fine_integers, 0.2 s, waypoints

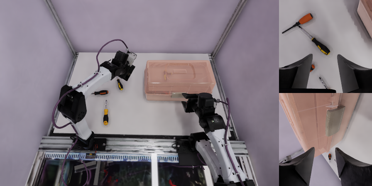R 224 -241 193, 81 6 -58, -58 -6 -82, 46. L 405 116 178, 65 -18 -74, -47 -85 -21, 56. Camera -205 -8 944, 52 2 -85, 3 -100 -1
22434,-24125,19263,-17086,15650,-8194,4597,40493,11584,17777,-27859,8422,-11341,5626

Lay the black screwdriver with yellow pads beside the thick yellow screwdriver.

22422,-24110,19237,-17095,15658,-8187,4622,41012,13464,14781,-29485,4664,-9197,5734
